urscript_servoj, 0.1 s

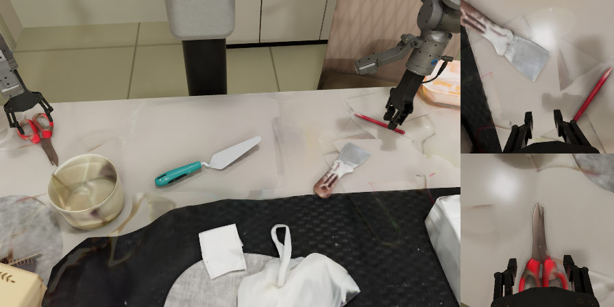R joints -66 61 46 -114 31 44 40, 272 -429 78, 33 19 -93, 52 -85 1, 64. L joints 33 80 -20 -100 2 -3 -68, 341 441 92, 17 -18 -97, -98 11 -19, 31. Camera 965 24 771, -63 3 -78, 6 100 -1
servoj([-1.1445, 1.0691, 0.7990, -1.9925, 0.5443, 0.7599, 0.6936]) # right
rq_move(29) # right
servoj([0.5823, 1.3980, -0.3529, -1.7381, 0.0313, -0.0537, -1.1818]) # left
rq_move(147) # left

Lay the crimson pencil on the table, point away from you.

servoj([-1.1855, 1.1003, 0.7961, -1.9313, 0.5197, 0.7063, 0.7292]) # right
rq_move(31) # right
servoj([0.6428, 1.5515, -0.2931, -1.6069, 0.0269, -0.3971, -1.1836]) # left
rq_move(151) # left
